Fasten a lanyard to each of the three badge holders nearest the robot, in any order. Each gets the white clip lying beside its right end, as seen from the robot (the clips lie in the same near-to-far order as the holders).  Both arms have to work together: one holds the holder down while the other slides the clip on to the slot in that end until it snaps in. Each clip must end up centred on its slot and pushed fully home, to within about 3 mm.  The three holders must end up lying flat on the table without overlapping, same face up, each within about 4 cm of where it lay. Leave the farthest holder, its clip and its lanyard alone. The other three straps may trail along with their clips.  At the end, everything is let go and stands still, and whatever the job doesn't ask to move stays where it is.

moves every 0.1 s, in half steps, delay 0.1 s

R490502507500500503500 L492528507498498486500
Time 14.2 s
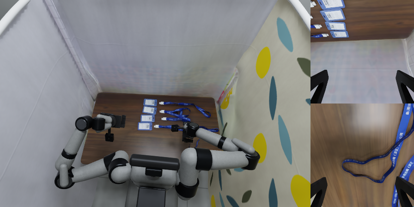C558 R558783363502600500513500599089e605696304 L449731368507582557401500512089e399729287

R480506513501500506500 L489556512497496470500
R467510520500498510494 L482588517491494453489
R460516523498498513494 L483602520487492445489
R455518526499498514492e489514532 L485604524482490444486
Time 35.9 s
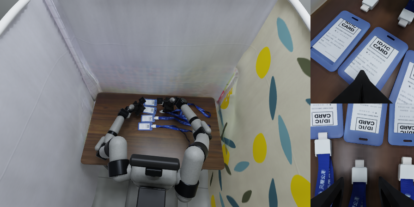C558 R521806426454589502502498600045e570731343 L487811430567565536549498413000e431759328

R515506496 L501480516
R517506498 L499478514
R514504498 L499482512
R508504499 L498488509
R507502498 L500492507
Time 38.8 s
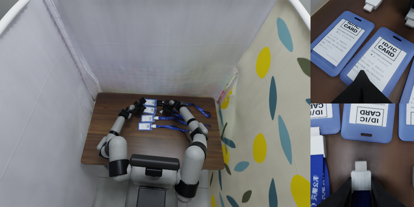C558 R521815425455589502504500600024e566735343 L488814432567563538549500413000e434760329

L498512493
L498512493
L496510495
L498510496
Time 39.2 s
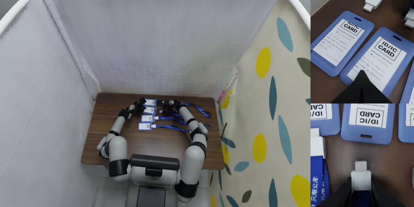C558 R521815425455589502504500600024e566735343 L488814432567563538549501413000e434760329

L498508496
L498508496
L498508496
L498508496
L498506496
L498506496
L498506496
L498506496
L500506497
L498506496
L498506496
R498494499 L498506496
R497486500 L498506496
R476490505501514508490 L500506497
R465500506500524513490 L498506496
R470508500499516512490 L498506496
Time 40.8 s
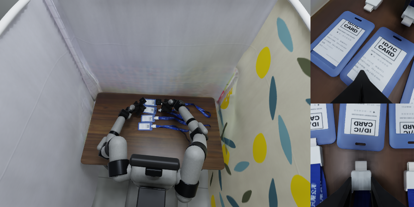C558 R518812427453588506509498600024e566735343 L488814433567563539549501413000e434760329

R475512493495508506490 L498506496
R472502501499504504490 L498506496
R473496502 L498506496
R479496502 L501506496
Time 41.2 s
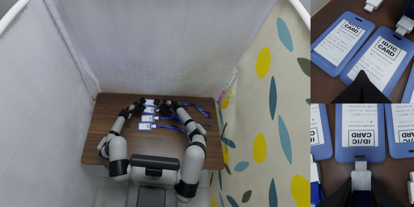C558 R514814427450586509515499599023e565737343 L487814433567563539549501413000e434760329

R482494501 L501508496
R476492502 L501508496
R479492502 L499506494
R483494500 L499508494
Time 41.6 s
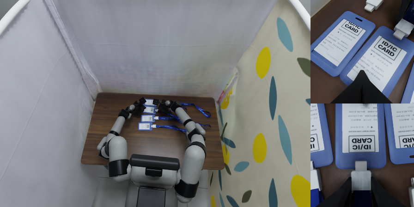C558 R512814427450586508516499599023e564737343 L487814433567563539549501413000e434760329

R483492500 L501506496
R486496499498500499490 L501506496
R491500498498500493490 L501506496
R493500500497498490490 L501506496
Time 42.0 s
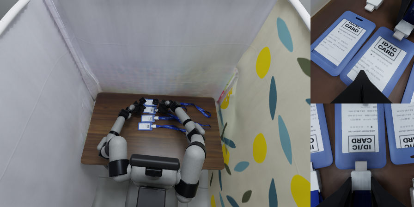C558 R512815427451587508517500599023e563737343 L487814433567563539549501413000e434760329

R493500500499498492490 L501506496
R491498498 L502506494
R492498497 L502506494
R494500498 L502506494
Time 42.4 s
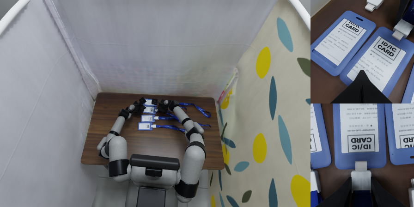C558 R512815427455589508516500599023e561736344 L487814433567563539550501413000e434760329

R494500498 L502506494
R492498497 L501506496
R492498497 L501506496
R494498498 L501506496
R496498499 L501506496
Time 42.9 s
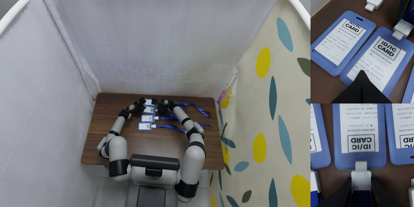C558 R512815427456589508516500599023e561736344 L487814433567563539550501413000e434760329

R496498499 L501506496
L501506496
L501506496
L501504496
L501506496
R500498500502500501518 L501496498
R500496500502500501518 L500486500
R503468502499500502512 L500460500
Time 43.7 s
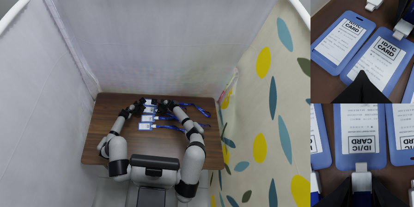C558 R511814427455589508516499599034e562736344 L487814433567564539550501413000e433760329

R514450501 L500434500
R521432486500500497500 L482420487
R529430469501498496500 L465414473505504496500
R534438458500498497500 L442428464
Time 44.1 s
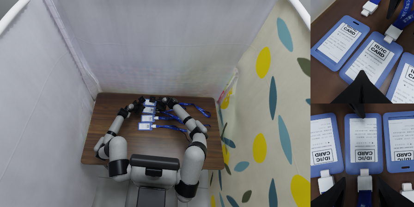C558 R507802425454588507513498599040e567733343 L485805429566565538550499413000e428759326

R537440461498498496500 L441436458
R536436462498498496500 L451432455
R527432461500498497500 L454428458
R526450472 L467442467
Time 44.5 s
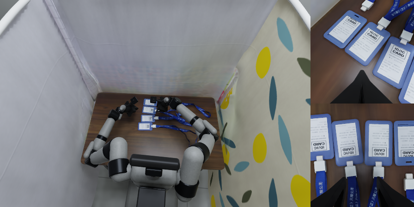C558 R509788416453588505508498600040e578727340 L472795420565565538551499414000e418756316

R526470482 L481460476
R524492491497504498500 L498470489
R520500497 L506474499
R516504502 L511474506504504498500
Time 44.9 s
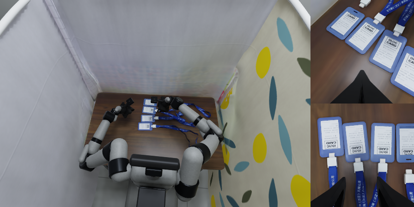C558 R510782412454589505508498600040e582723338 L467791415565566538551499414000e413754311

R516504502 L511474506505504496500
R516502502 L511472506505504496500
R513502502 L511472506505504496500
R509502502 L505478506
R504500501 L504488505
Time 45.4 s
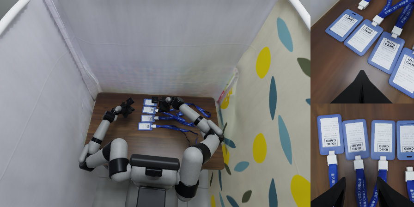C558 R512783412454589505508499600040e583723337 L467790415566565537550499414000e413754311

L502490504
L503492502
L502496501
hold
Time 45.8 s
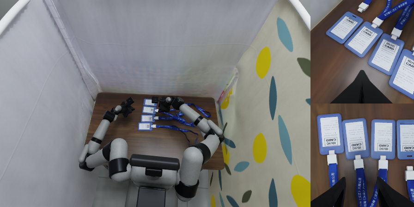C558 R512783412454589505509499600040e583723337 L468789416567564538550499413000e413754311

hold
hold
hold
hold
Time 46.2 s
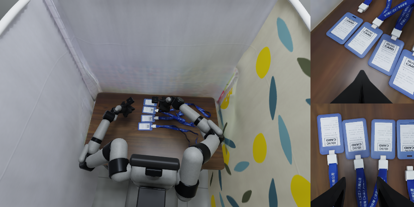C558 R512783412454589505509499600040e583723337 L468789416567564538550500413000e413754312

hold
hold
hold
hold
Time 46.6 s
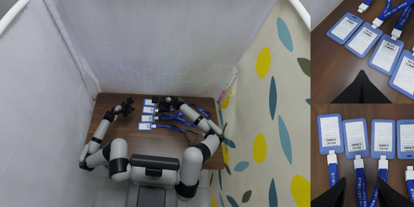C558 R512783412454589505509499600040e583723337 L468789416567564538550500413000e413754312

hold
hold
hold
hold
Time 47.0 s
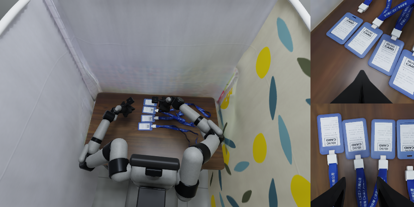C558 R512783412454589505509499600040e583723337 L468789416567564538550500413000e413754312

done
